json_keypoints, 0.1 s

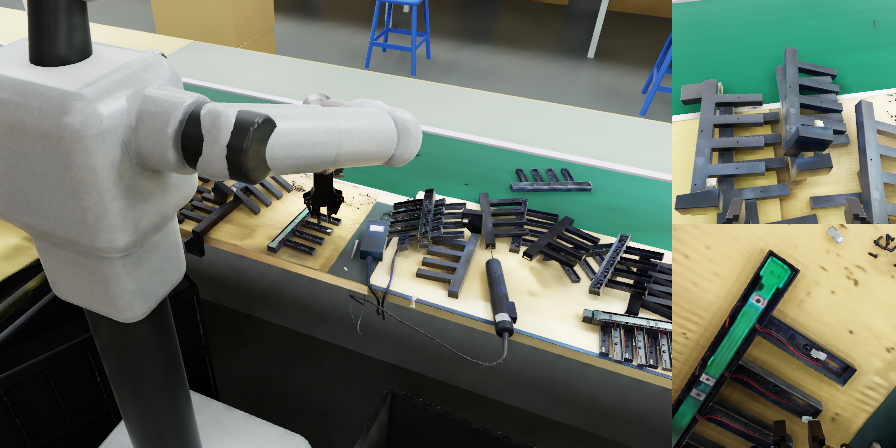R 469 -129 42, 0 0 -100, 50 -87 0, 14. L 465 237 194, 81 -11 -58, -14 -99 -1, 70. Camera -500 -600 836, 73 33 -60, 41 -91 0
{"right": {"points": [469.1, -128.1, 162.4, 460.7, -113.6, 42.3, 477.9, -143.5, 42.5]}, "left": {"points": [367.7, 249.9, 263.5, 458.4, 192.4, 193.5, 470.9, 281.7, 194.5]}}

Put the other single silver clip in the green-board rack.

{"right": {"points": [467.9, -130.6, 162.0, 456.9, -117.0, 42.0, 478.8, -144.3, 42.0]}}
